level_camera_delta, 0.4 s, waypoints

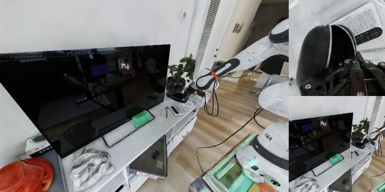R 378 545 788, -36 93 11, -33 -2 -94, 4. Camera 684, 1 54 84, 100 -2 0

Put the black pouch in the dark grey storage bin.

R434503359489515493496
